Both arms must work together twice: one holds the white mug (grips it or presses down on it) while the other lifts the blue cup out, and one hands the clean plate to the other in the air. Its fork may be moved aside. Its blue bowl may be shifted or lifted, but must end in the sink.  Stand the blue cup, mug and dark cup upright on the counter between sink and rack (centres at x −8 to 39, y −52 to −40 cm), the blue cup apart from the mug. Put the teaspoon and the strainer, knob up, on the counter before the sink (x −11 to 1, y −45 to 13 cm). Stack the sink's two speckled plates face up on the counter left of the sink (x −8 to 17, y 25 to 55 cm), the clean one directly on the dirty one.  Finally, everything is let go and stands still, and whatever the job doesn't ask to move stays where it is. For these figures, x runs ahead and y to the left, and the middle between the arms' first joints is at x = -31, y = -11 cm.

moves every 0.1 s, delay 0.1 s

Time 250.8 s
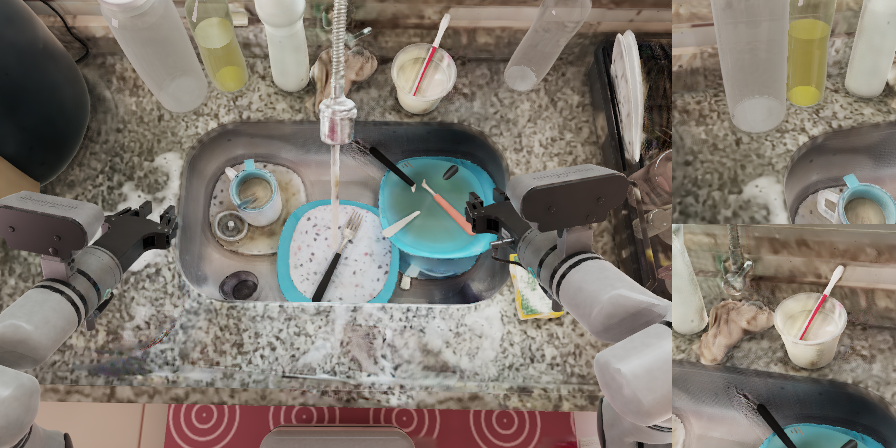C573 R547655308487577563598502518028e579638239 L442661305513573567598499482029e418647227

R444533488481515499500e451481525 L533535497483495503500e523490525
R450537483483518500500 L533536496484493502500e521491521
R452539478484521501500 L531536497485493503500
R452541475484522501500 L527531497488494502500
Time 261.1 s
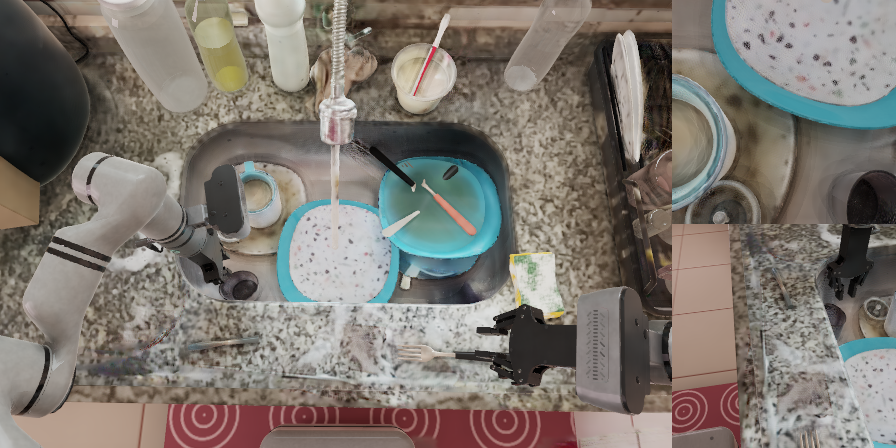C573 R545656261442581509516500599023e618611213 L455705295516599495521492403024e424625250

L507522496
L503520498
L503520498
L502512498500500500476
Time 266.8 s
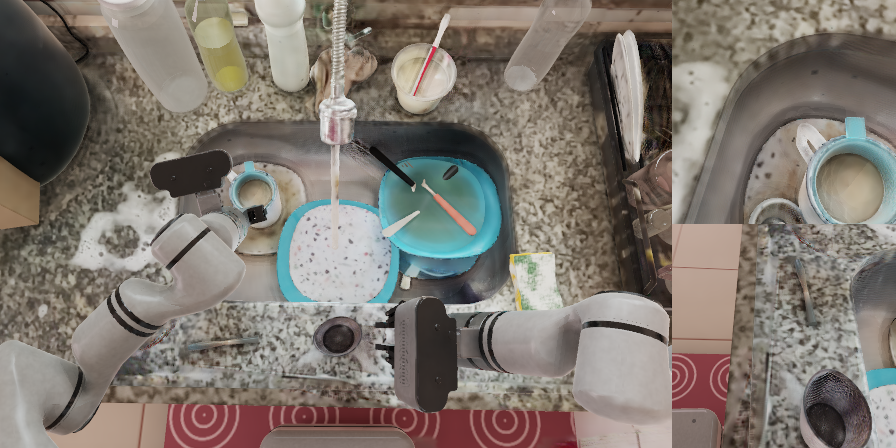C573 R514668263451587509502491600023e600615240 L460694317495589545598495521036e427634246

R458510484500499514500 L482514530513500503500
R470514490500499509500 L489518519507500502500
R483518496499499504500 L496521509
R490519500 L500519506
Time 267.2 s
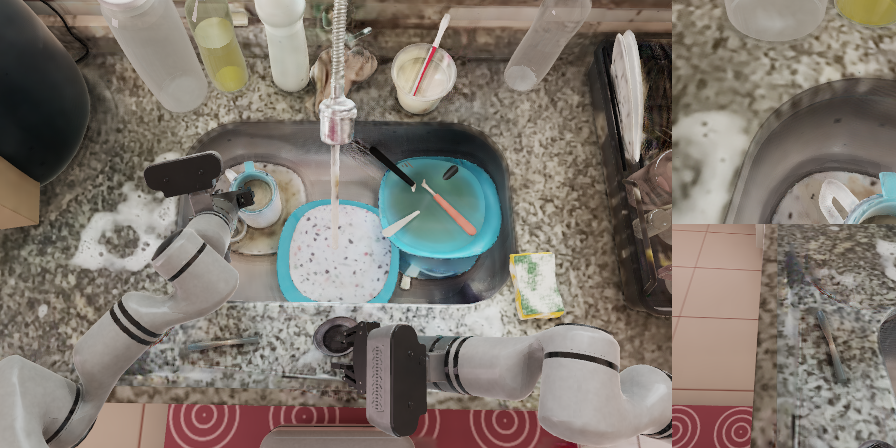C573 R500675258439579508501491600023e597626236 L454702327492582557598495521036e425638242

R492519500 L501518506
R495511500500500501476 L501510503501500500464e498497502
R498503500500501501476 L501503501500501500464e495494503
R499499500501500501487 L499498502500501500477
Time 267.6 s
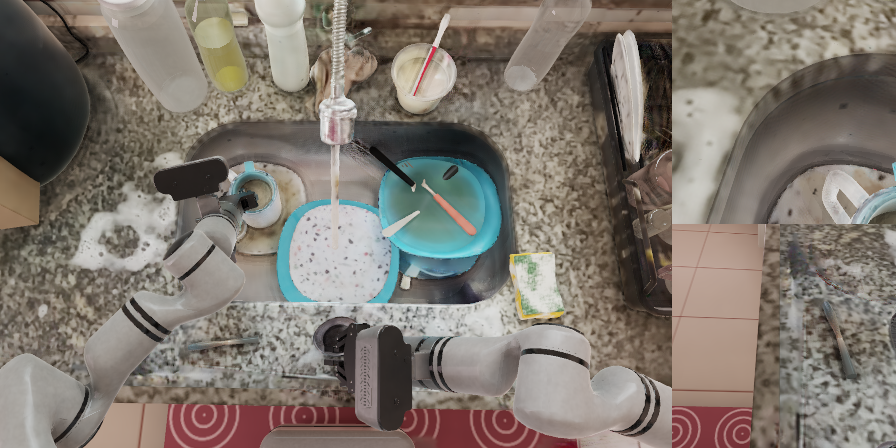C573 R498680258439579507501492600009e596630235 L455707328492582556598495520017e426638242

R500499500500500500494 L499497502501500500490
R500499500500500500494 L499497502501500500491
R500500500500500500494 L499497502501500500491
L499498502
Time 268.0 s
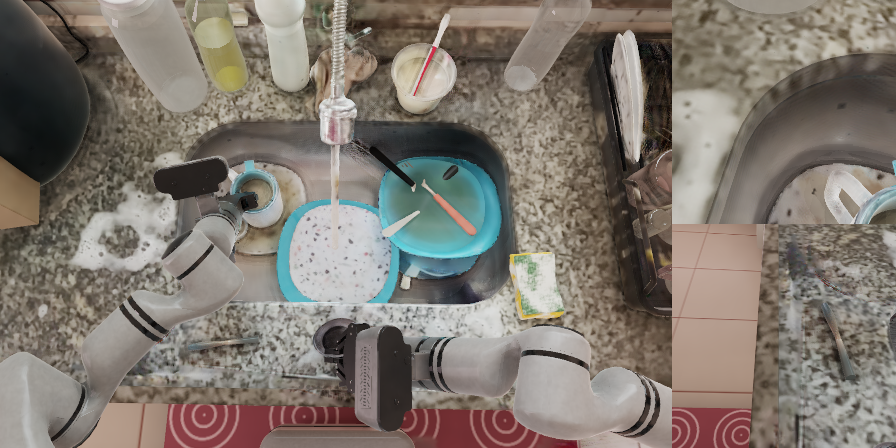C573 R498680258439579508501492600006e596630235 L455707328493582557598495520011e426638242

L500498501
hold
hold
hold
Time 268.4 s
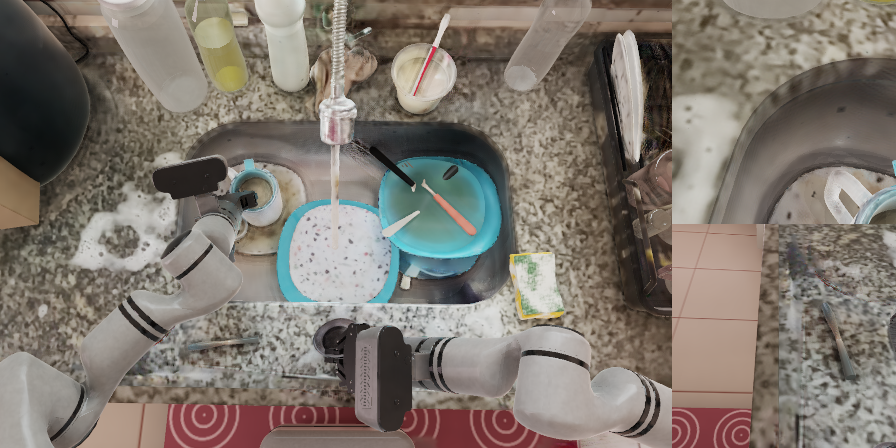C573 R498680258439579508501492600006e596630235 L455706328493582557598495520011e426637243

hold
hold
R504482503 L500482500
R508464505 L500463500
R523462522501507500494 L506445494501509500491
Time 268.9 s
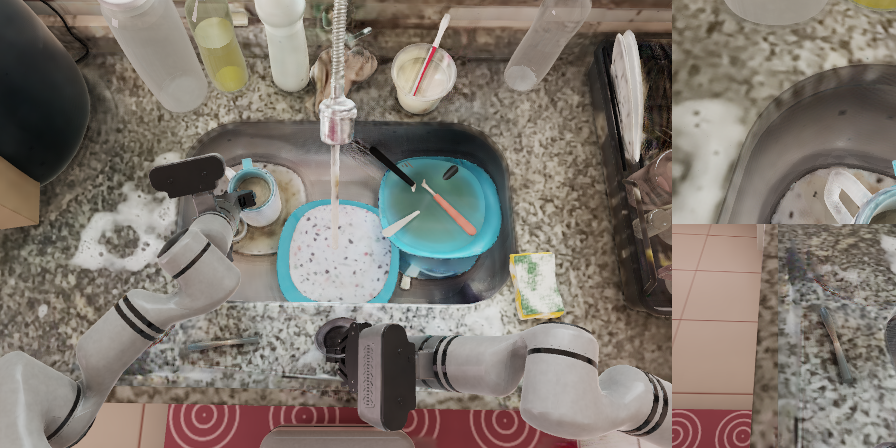C573 R499675259438578507502492600006e597628235 L454702328492582557598495520011e424636243

R538471536500512499494 L512438484500517500491
R548486547500517499494 L515445473500524500491
R550497550500519499494 L516454467500529500491
R551502550499520499494 L519462463499531500491
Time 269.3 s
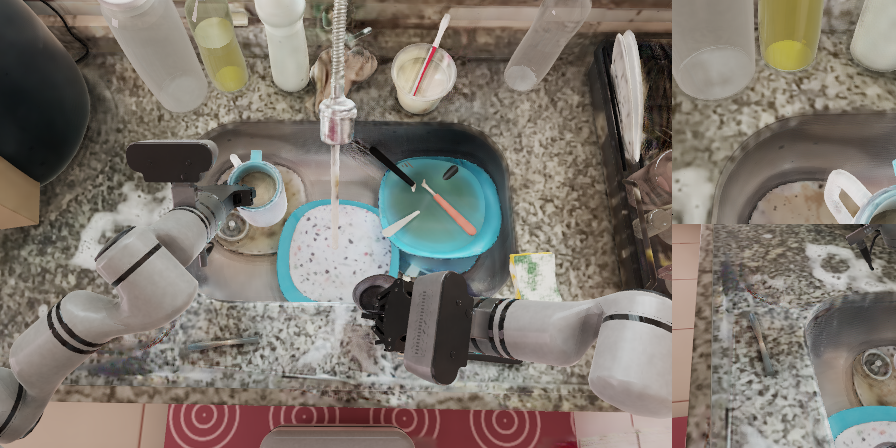C573 R513665274441578519519491598006e604620234 L461678320509581557599495491011e414627244

R550500551500520500494 L518463465499531500491
R550500551500519500494e505500493 L523469466499532500491e483486494
R550500552500519500494e501500498 L525474467500531499491e490490496
R548501550499519500494 L529483466499531499491
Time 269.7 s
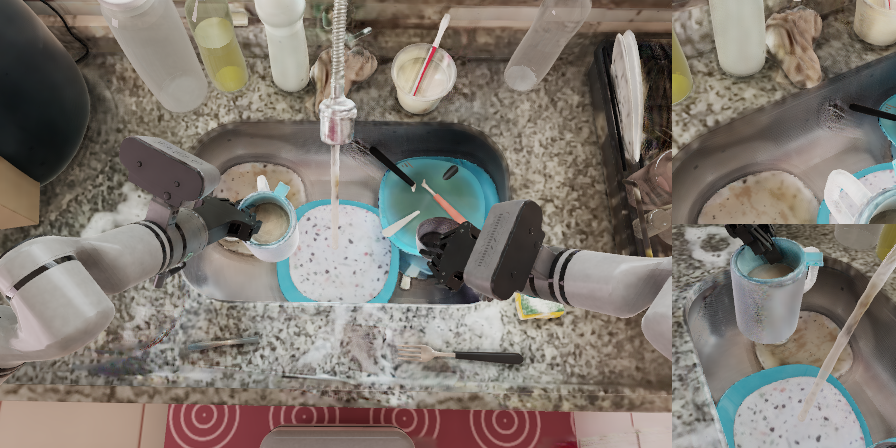C573 R534665295448578534545491589006e608619230 L470664306533582547584496446011e405620241

R548500550500519500494 L531486467499532499491
R548497552501519500494 L534490469499532499491
R548498552500519500494 L535493470499531499491
R547498552500518500494 L536497469498532499491
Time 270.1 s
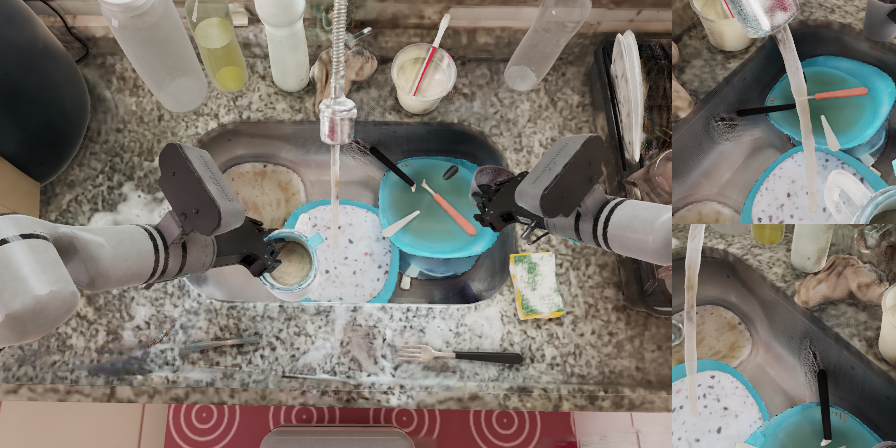C573 R554666316460579547568492573006e606617232 L482659294550582527551497414011e405617243

R546497551501518500494 L539499468498533499491
R541504546501517500494 L540500468498532499491
R537511542500515500494 L540500467498532499491
R520525525499508500494 L538501468498532499491
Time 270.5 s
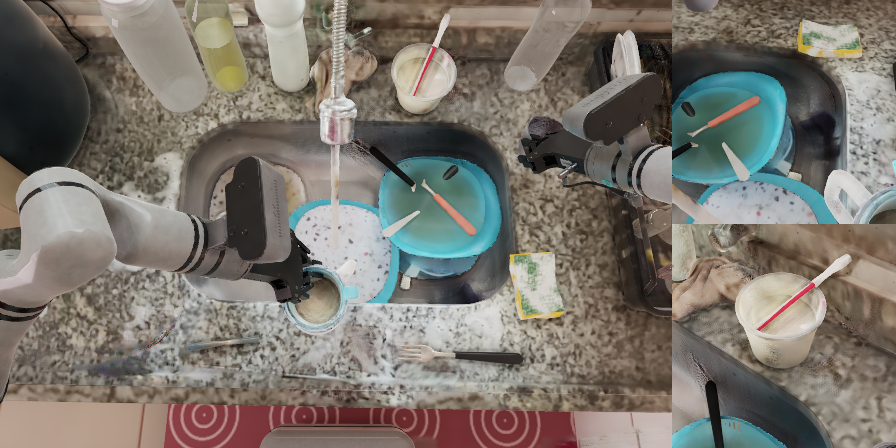C573 R573667336473579556584491553006e602614238 L496659282556583501507497400011e415615250

R504533510500503501494 L536502469498531499491
R497532500 L527515476498522499491
R499524499 L519526483498513499491
R499511500 L509527491498506500491
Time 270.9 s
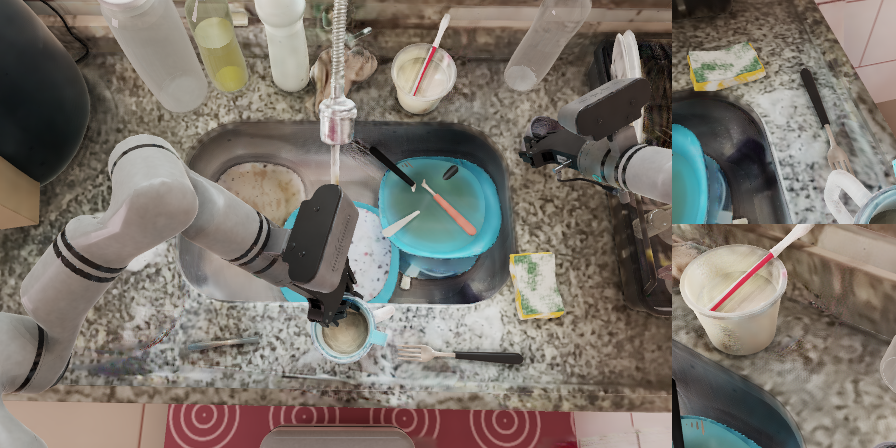C573 R577678341476578557587491548006e597617241 L507664273553582480470496405011e428614255

R499504499 L505520495
R499501500500500500516 L502510497
R499501500500500500516 L502503497
R501485493500499500513 L503499497499500499521
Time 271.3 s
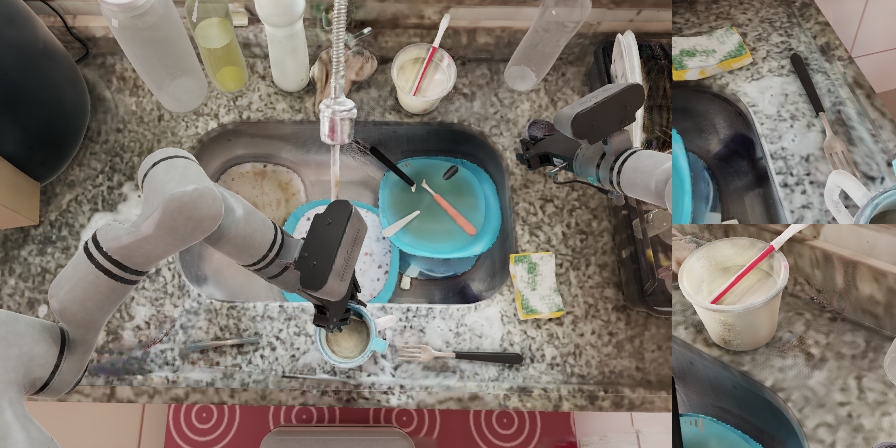C573 R577679341476578557587491548013e597618241 L508671272552583478467495406011e430618255

R502470486499498500500 L503499497499500499521
R492467473499487500507 L502500497499500499517
R478474461499476501507e513496489 L501500497
R470483456498472502505e507499493 L501500497
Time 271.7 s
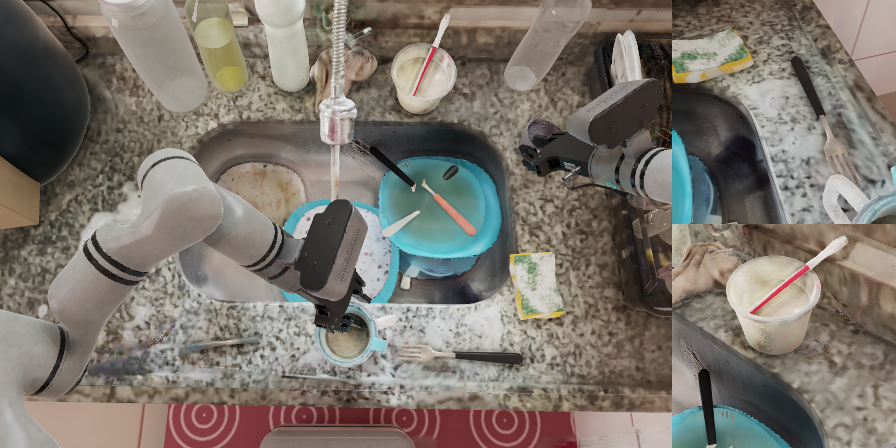C573 R573669333468579553579492561024e602615238 L509670272553582478468495405030e430618255

R468488457498471502500 L501500498
R466490457498471502500
R466489456498471502500
R464489454498470503500
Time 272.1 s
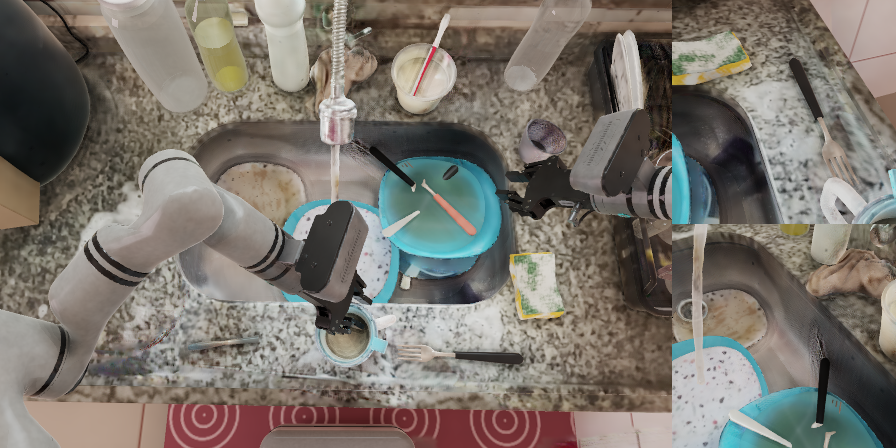C573 R558665312446579529541495591027e603614238 L509670272553582478468495406030e430618255

R464490454498471503500
R464492452498472502500
R463494449498471501500
R464495448498472501500
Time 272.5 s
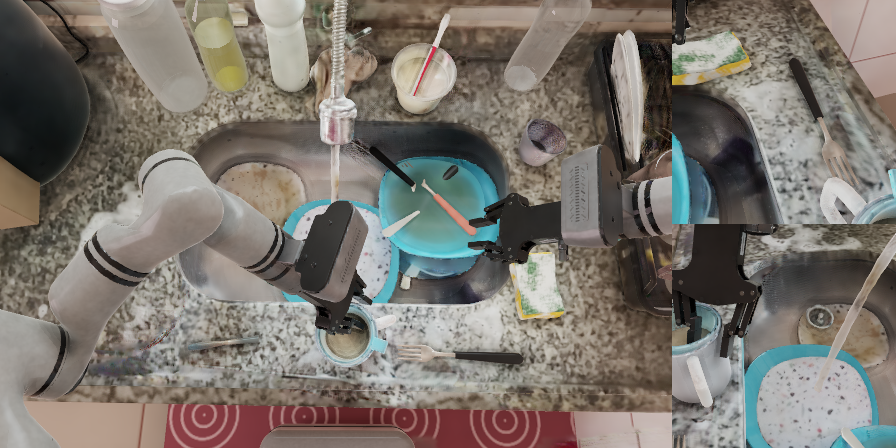C573 R544662292438578502501498600027e600613240 L509670272553582478468495406030e430618255

R464496448498473502500
R471497458498478502500
R477497468499483501500
R488498483499491500500
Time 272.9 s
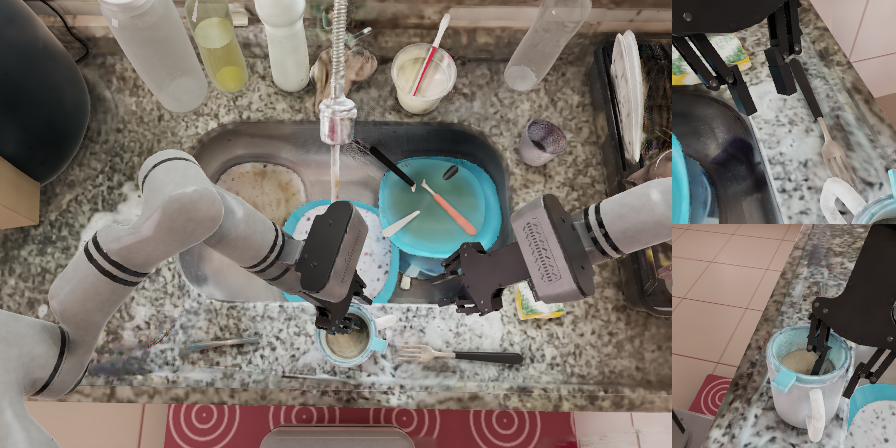C573 R534660276439577483473500596027e597615243 L509670272553582477468495406030e430618255

R495499494499497500500
hold
hold
hold
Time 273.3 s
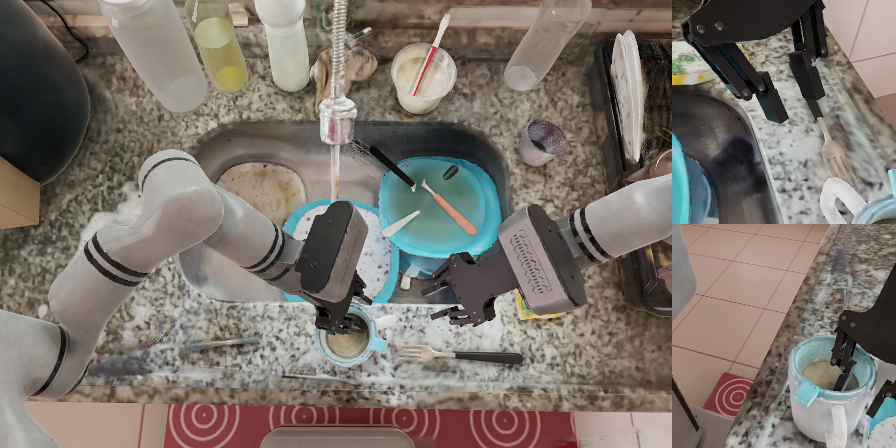C573 R531660273439577479468500595027e595615244 L509670272553582477468495406030e430618255

R486505496500498500500 L500481500
R472511493500496500500 L500462500
R468516493500496501500 L509465485502500495500
R471519493500497501500 L517481468503498492500
R481519494 L515503471502498493500
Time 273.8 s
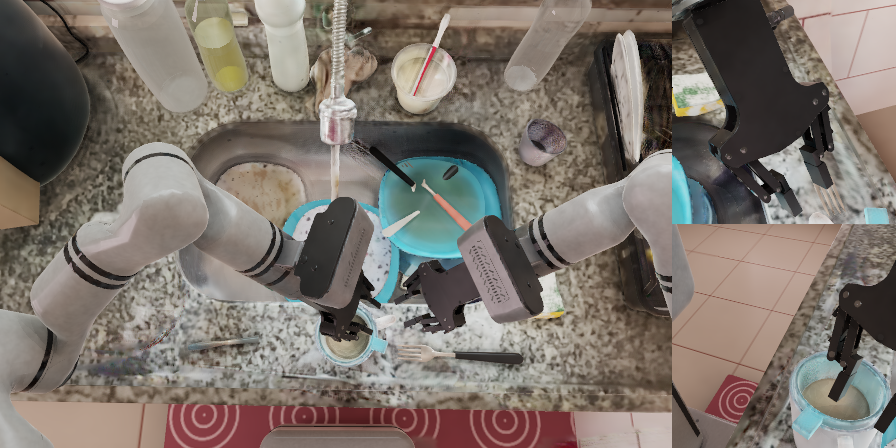C573 R522665271440577477464500593027e591619245 L512659267557580479469497405030e429616255

R489519496 L513515482501499495500
R494518498 L509521492
R494518498 L508519496
R496511498500500500472 L504511499501500500470
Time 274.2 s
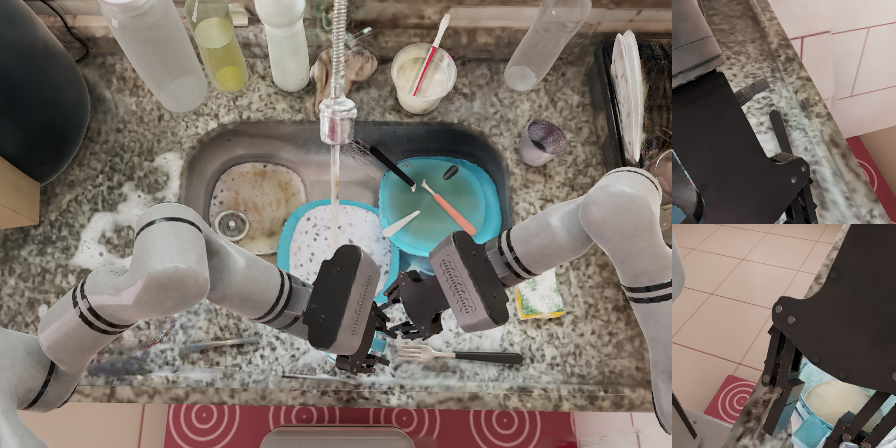C573 R517672269440577476463500593027e589623244 L517665260561576480470499405030e426623251

R498504499500500500472 L501504500501500500470
R500500500501500500484 L500501501500500500482
R500500499500500500490 L499501502500500500486
R501500500500500500490 L499500502501500500486
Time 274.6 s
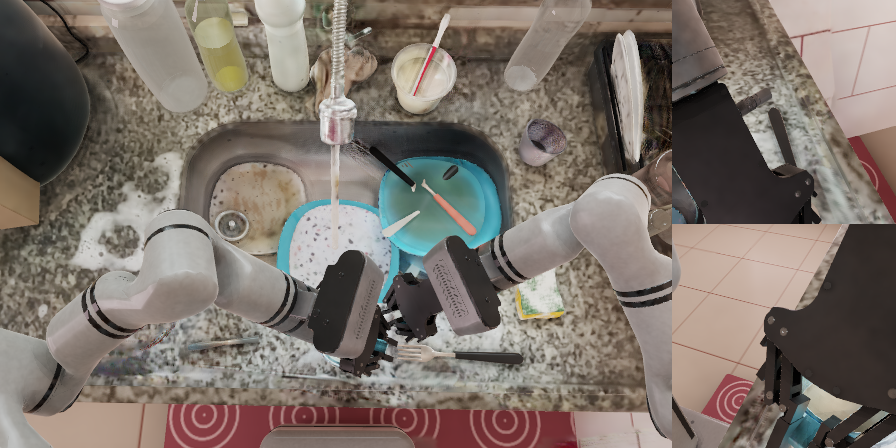C573 R516674269440577476463500593011e589625244 L518666259562576480470500405016e426625251

R501500500500500500490 L499500502501499501486
hold
hold
hold
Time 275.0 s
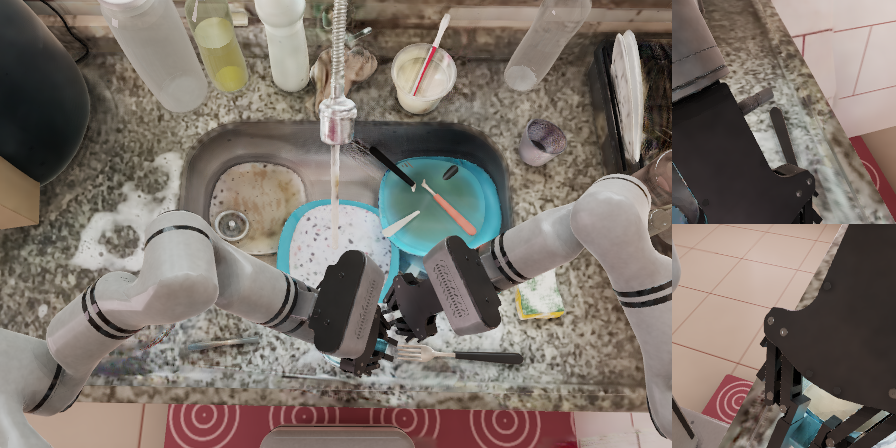C573 R516674269440576476463500593011e589625244 L518666259562576481470500405016e426625251

hold
L499490501
L500479501
L500465500
L501456499
L501447499
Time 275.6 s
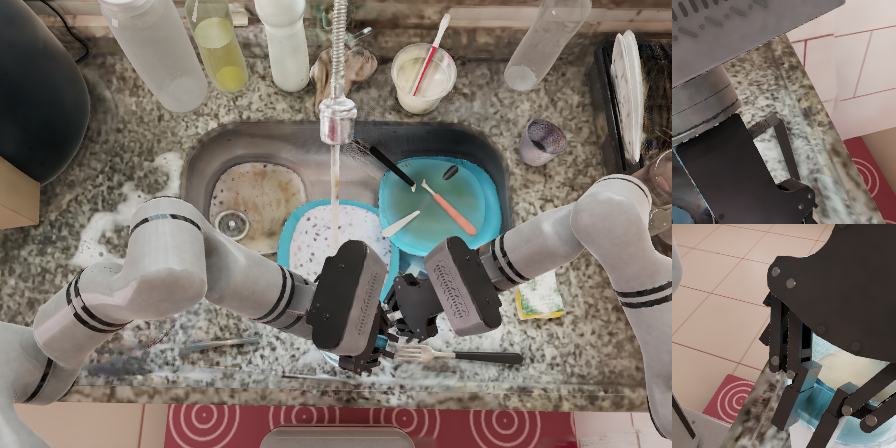C573 R517674269440576476463500593011e589625244 L517656260561577481471500404016e427619254

L501441498
L501450498
L501462498
R514488503 L500481498
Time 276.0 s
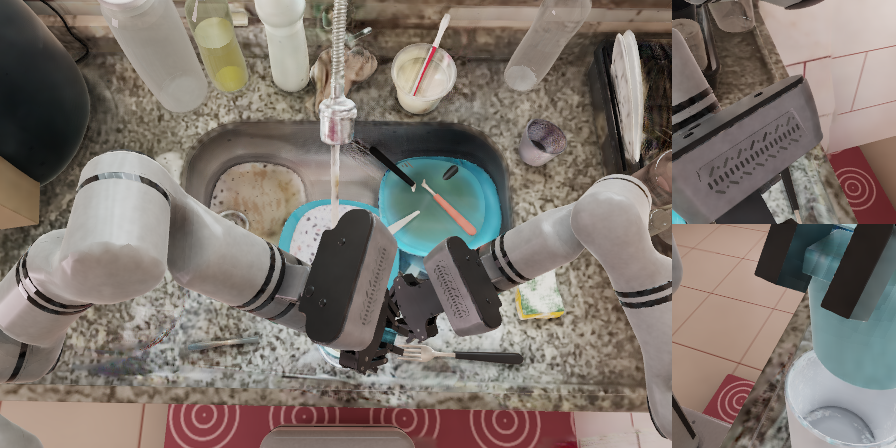C573 R517674269440576476463500593011e589624244 L517636260561577482471500404016e430606258

R527476506 L501493498
R541467514500508501490 L501500498
R548465519500515501490 L501499498
R549477522500525500490 L501499497
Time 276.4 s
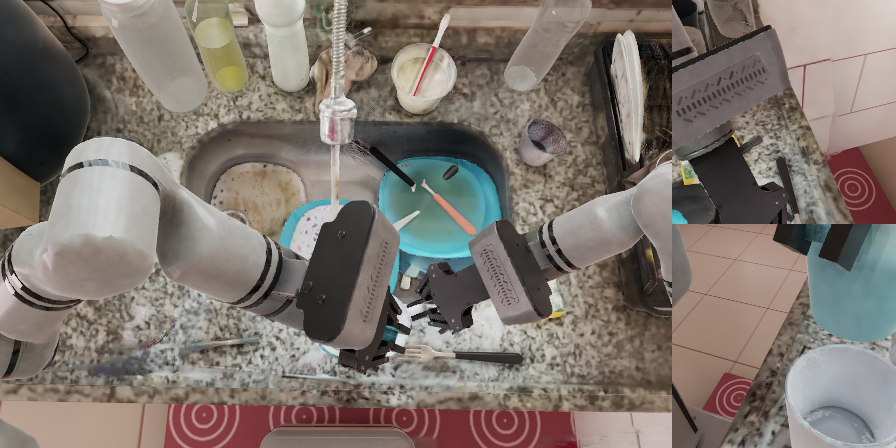C573 R529665273439577480469500595011e595620242 L517633260561577482471501404016e430603258

R542488523500530500490 L501500497
R540495523501532500490 L502515498500501501490
R540495524501532501490 L503531498500501503490
R544497524501532501490 L504548497501500505490
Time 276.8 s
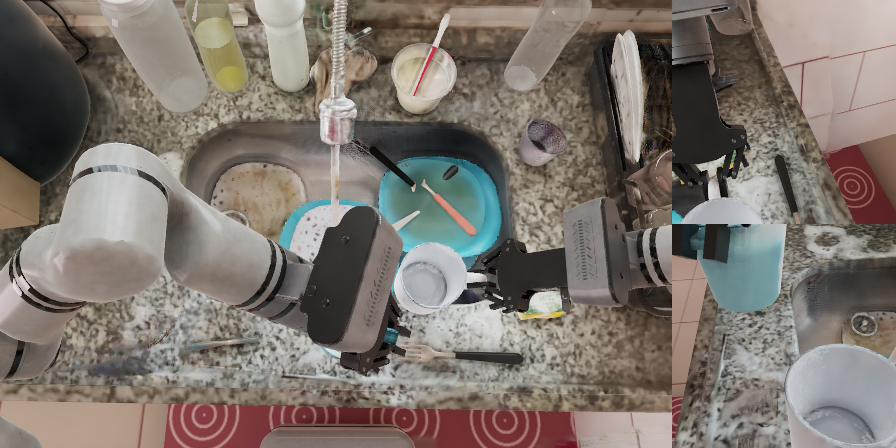C573 R547660282437577507512501599011e608618229 L518637260560578481470500405016e431605258

R545497525501533500490 L506556497502500506490
R547497524501533500490 L505557497501500506490
R549497524501532500490e508506474 L505553497501500504490e508532492
R551499524501532500490e505506478 L504543497e504531491
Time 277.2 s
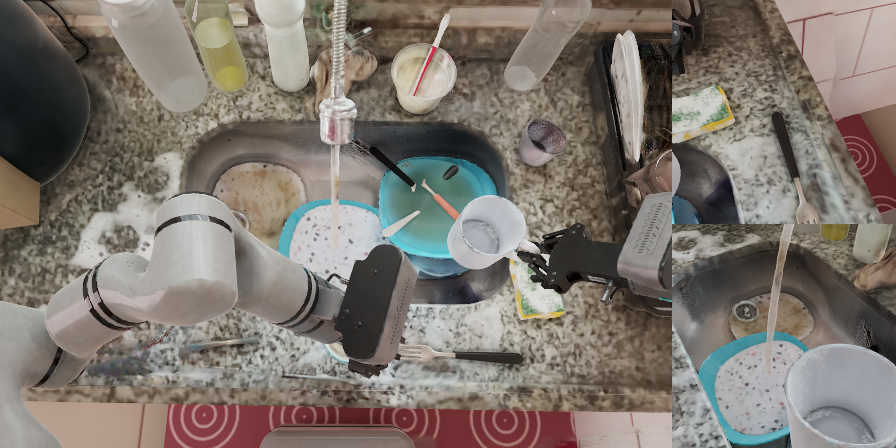C573 R566660292447577535556501583011e615619216 L519659260553583484470500405016e432615256

R549499525501532500490 L503536497
R546505522501529500490 L502524498
R545508522502527500490 L501518498
R526522513502516500490 L501508500
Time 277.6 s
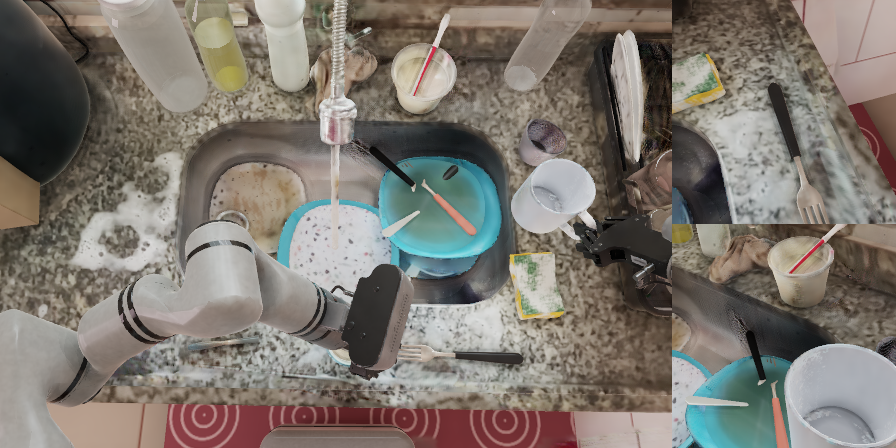C573 R586662301468577555587500550011e616621209 L520672259552584484470500405016e433623253

R507532506502506500490 L501503499
R497530501 L501500500499499500514
R498519502 L501499500499499500513
R498508503 L501499499500500500511
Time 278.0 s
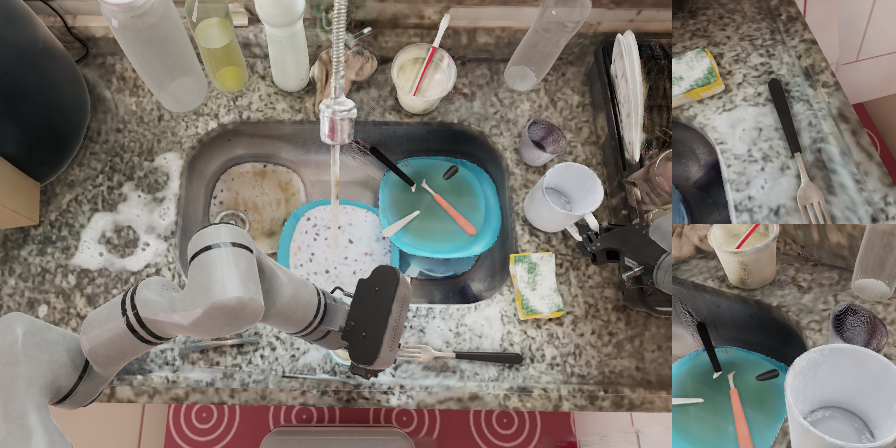C573 R591673303475577558591499541011e614627206 L520673259552584484470500404021e433625253

R498502502
R498500501500500501516
R499500501500500501516
R498499501500500500513
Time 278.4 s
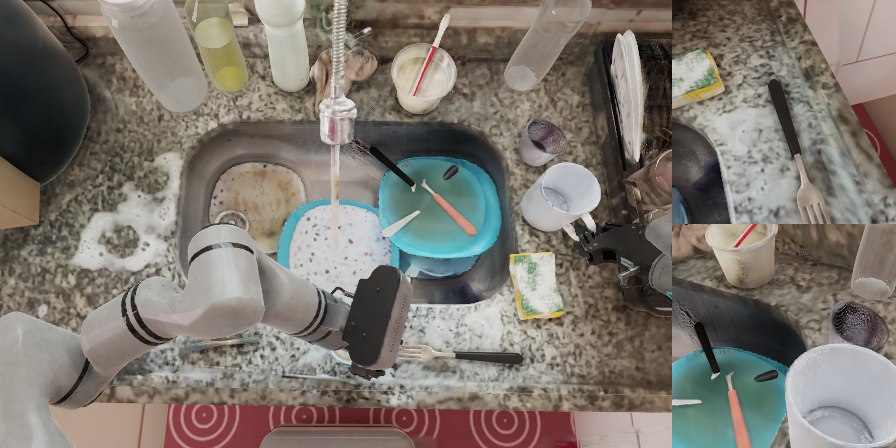C573 R591674304474577559591500540017e614628205 L520673259552584484470500404027e433625253

R498499500
hold
hold
hold
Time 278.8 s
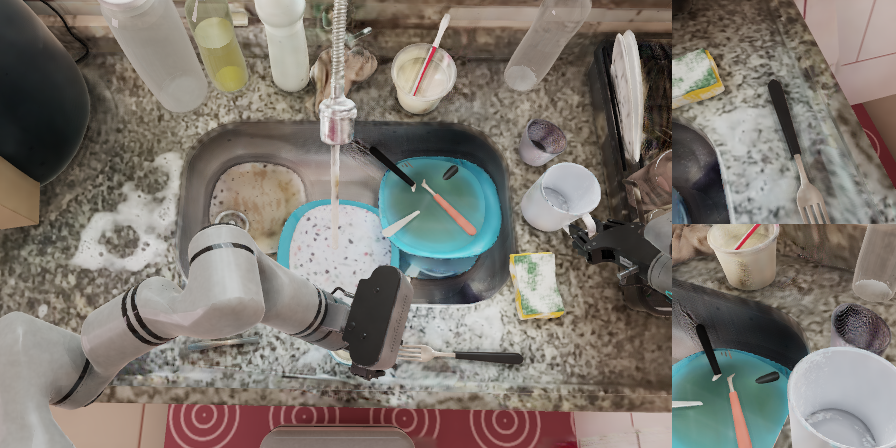C573 R591674304474576559591499540025e614627205 L520673259552584484470500405027e432624253

R501485489499498500500 L494484503500499500500
R502469478499497500500 L487469506500498500500
R481471469500488496500 L472473518499486503493
R457485462498479493500 L460485526497475506493
R442495461497474492500 L456498530497471507495
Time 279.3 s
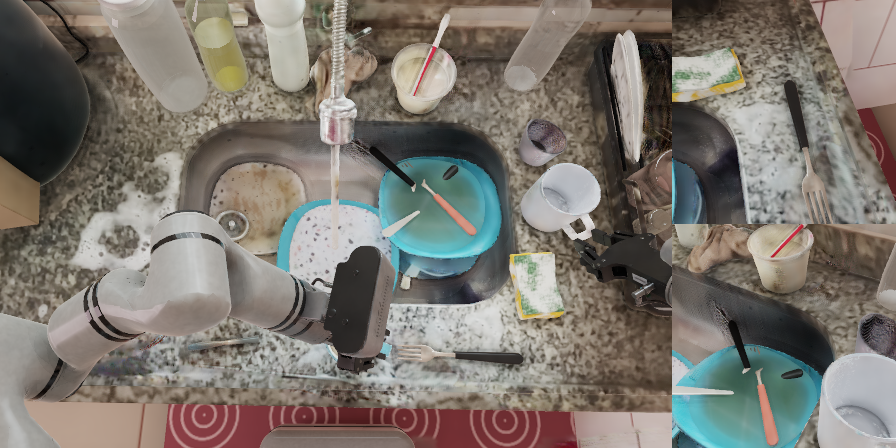C573 R585665294469578555586498552025e617623203 L513664262552585489484497401024e428620254

R440498463497473491500 L458505530497470507500
R438499464498473492500 L458508529497470507500
R439499465498473492500 L458507529497470507500
R438500465498473492500 L458507529497470507500
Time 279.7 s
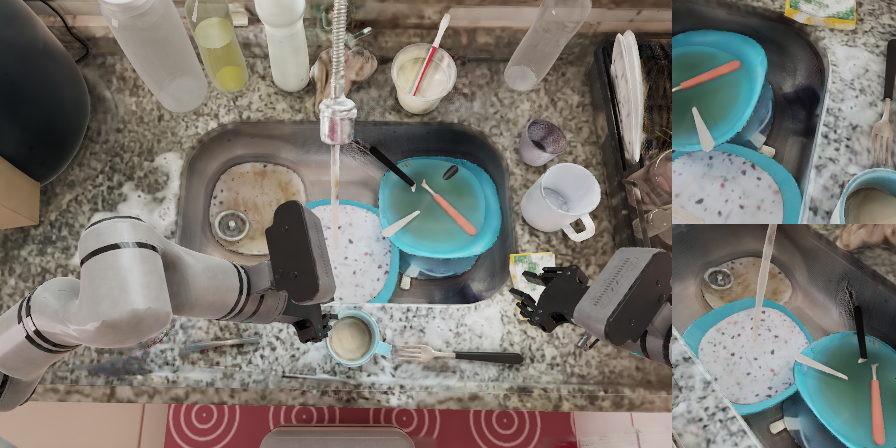C573 R556665276460585535556492583025e616619211 L494666275543590507533491406021e418617251

R438498466498473492500 L459506529497470507500
R439498467498473492500 L459506528497470507500e493499497
R439498467499473493500e465493560 L458507528497470507500e496499498
R450497473500477494500e463496550 L459508527497470507500
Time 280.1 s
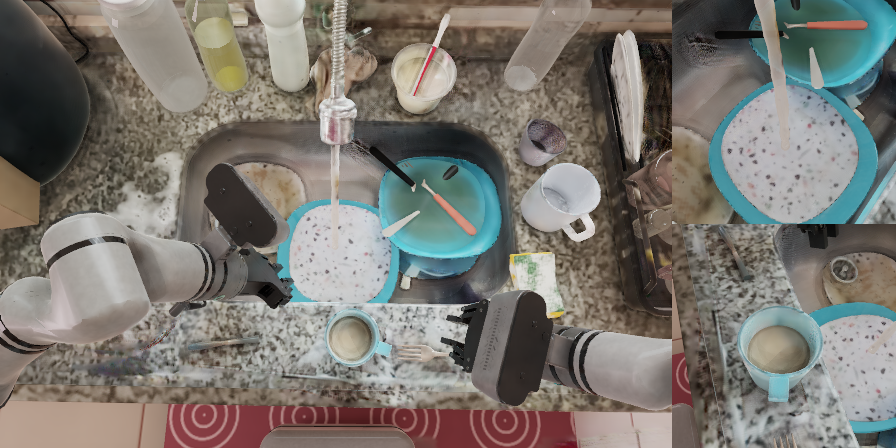C573 R535665264460590519525491596025e610615227 L480668285531594517567491426021e414616250

R460498479500482496500 L459508527496470507500
R478499489500491498500 L460512527496470507500
R492499497500497499500 L461517527497470506500
L467533524497471505500
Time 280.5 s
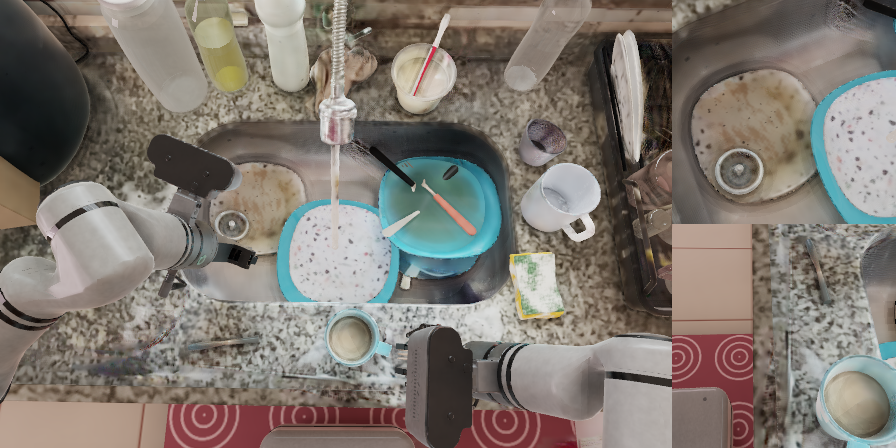C573 R522664257461592510505491599025e599614241 L463673296513597521593496463021e415615250

L473546523498472504500
L483558515498478502500
L491562511499484501500
L497552506499489500500
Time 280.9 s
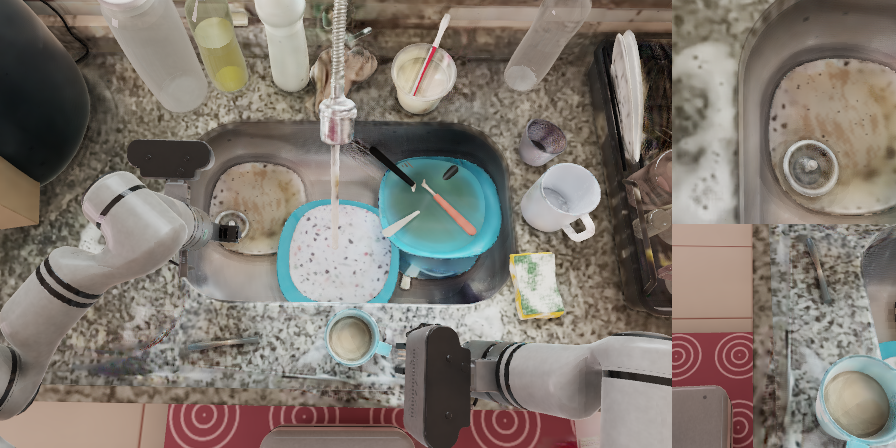C573 R522664257462592510505491599025e599614241 L453692304500598521600500499021e418621249

L499540504500492500500
L500521503500496500500e508513496
L500508499
hold
